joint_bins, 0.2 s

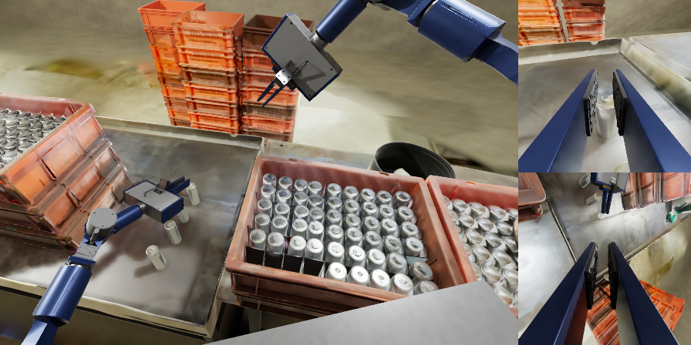R joints 11 74 7 -42 112 74 -116, 661 -137 415, 27 53 -80, 53 61 59, 10. L joints -107 -102 98 -71 -48 32 61, 723 124 97, 73 -61 -30, -64 -77 0, 14. Torso joints 549. Base. Head -12 46. Camera 118 -11 721, 69 -14 -71, -20 -98 1

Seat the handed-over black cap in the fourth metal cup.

128 128 128 128 128 128 128 24 127 128 128 128 127 127 128 28 128 128 128 128 128 128
